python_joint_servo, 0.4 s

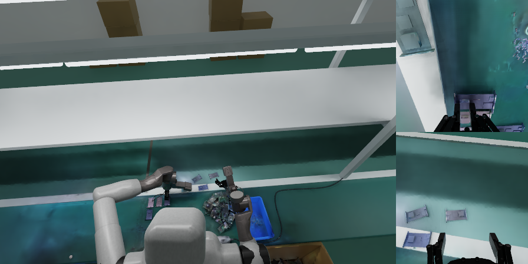R joints -7 13 1 -125 6 60 7, 471 -230 129, 81 13 -57, 16 -99 0, 70. L joints -87 22 112 -83 -18 58 -64, 430 132 26, -3 17 -98, -100 1 3, 14. Camera -121 -63 1201, 68 -3 -73, -7 -100 -3
right.servo_j([-0.125, 0.235, 0.018, -2.180, 0.113, 1.054, 0.126])
right.gripper.move(0.070)
left.servo_j([-1.522, 0.385, 1.952, -1.445, -0.319, 1.009, -1.118])
left.gripper.move(0.014)

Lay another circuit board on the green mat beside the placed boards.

left.servo_j([-1.553, 0.365, 2.011, -1.439, -0.430, 1.000, -1.038])
left.gripper.move(0.029)
